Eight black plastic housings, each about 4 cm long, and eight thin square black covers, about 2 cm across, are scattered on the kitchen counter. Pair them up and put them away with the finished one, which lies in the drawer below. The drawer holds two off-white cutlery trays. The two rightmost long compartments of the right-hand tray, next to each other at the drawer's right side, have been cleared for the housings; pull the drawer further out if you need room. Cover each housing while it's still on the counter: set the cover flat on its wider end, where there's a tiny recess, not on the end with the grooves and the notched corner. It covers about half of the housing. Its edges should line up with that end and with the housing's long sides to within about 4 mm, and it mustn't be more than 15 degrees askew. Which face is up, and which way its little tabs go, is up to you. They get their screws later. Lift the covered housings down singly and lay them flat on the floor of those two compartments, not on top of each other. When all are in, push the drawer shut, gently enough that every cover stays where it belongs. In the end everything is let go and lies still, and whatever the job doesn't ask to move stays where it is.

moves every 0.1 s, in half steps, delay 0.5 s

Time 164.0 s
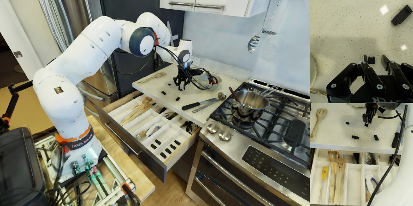C539 R549656489502600499401502483038e475541409

R495518520502494504500
R495518520502494504500
R497516518502494504500
R501510514
R503504510
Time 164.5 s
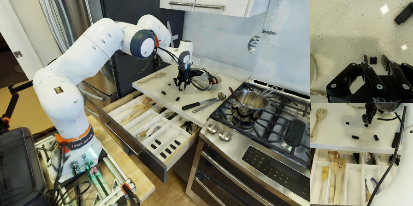C539 R550657490502600499401502483038e475543409

R502500506
hold
hold
R496500500
R496500500
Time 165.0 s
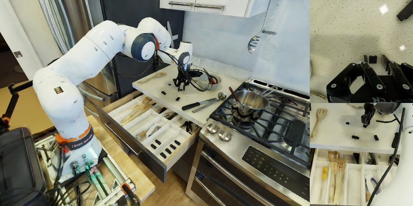C539 R549660492500600499402500480038e476546410

R496500498
R496500498
R496500498
R496500498
R496500498
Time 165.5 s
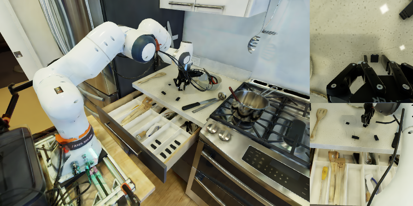C539 R550660492500600500402500480038e476547410

R496500498500500500462
R496500498500500500462
R496500496500500500464
R496502496498500500473
R496502494498500500482
R496502494498500500483
R496502494498500500483
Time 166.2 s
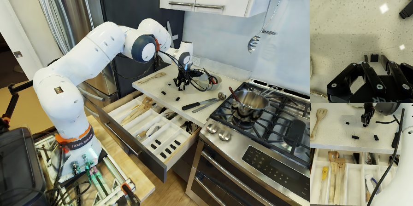C539 R549659493500600500402500480031e476547410

R496502494
R496502494
R496502494
R498502494
R500486496
R500468496500504500490
R495438482500522500490
R492406467500540498490
R479406426500570498490
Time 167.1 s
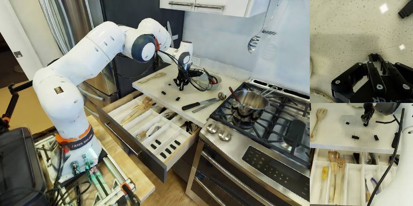C539 R549659493500600500402500480017e476546410

R462418389500592496490
R450456364500600496490
R440490353502598494490
R448508384502576494490
R458512419504554494490
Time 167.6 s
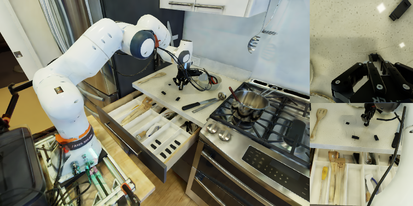C539 R547655490499600499400499490017e475541409

R477498464504530494490
R492486497507516492490
R505476516507508492490
R512474525507506492490
R516474527507504492490
